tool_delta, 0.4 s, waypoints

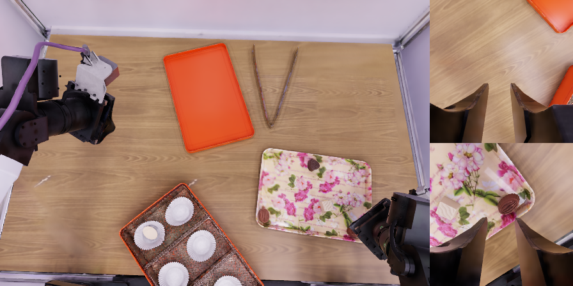R 356 687 -4, 30 91 29, 66 3 -75, 36. L -235 555 217, 29 82 49, 86 1 -51, 29. Camera 752, 0 96 29, 100 0 0

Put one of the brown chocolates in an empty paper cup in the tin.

R487508541489501516499 L500500500500500500499
